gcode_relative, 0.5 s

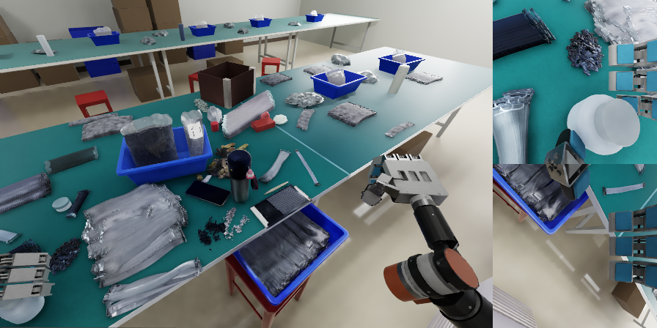R 561 -384 162, 15 -5 -99, -73 67 -14, 41, tips -99 -62 138, -102 -116 138, -77 -133 135, -51 -149 132. L 296 561 60, 29 18 -94, 68 -73 7, 48, tips -100 58 140, -110 133 142, -74 133 134, -44 143 128. Base. Head 0 41. Camera 126 1 652, 75 0 -66, 0 -100 1

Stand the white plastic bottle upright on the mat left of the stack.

T1 G91 G1 X0.0 Y0.0 Z0.0 A0.0 B0.0 C0.0 S43.1
T2 G91 G1 X-0.5 Y-0.3 Z-6.3 A-0.5 B0.1 C0.0 S74.0
T2 M100 (thumb) -0.8 -3.5 1.6
T2 M100 (index) -3.8 6.0 1.2
T2 M100 (middle) -13.8 23.7 7.3
T2 M100 (ring) -12.2 22.9 9.2
